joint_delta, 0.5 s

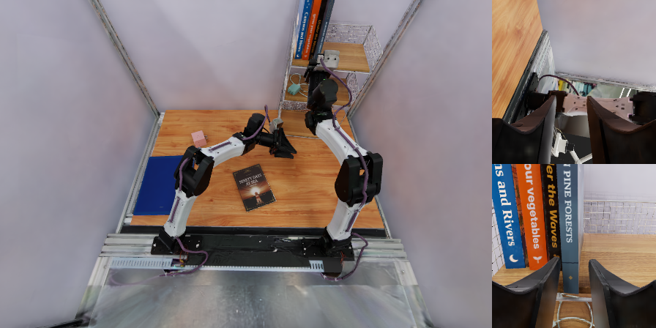R joints 12 110 95 41 17 -10, 586 -238 440, 89 -11 44, -13 -99 3, 28. L joints -38 130 101 6 58 -71, 338 -164 195, -13 -97 -20, -1 -20 98, 27. Camera -114 11 864, 51 2 -86, 2 -100 -1

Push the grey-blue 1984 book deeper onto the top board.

R524410411532522489501 L500500500500500500501
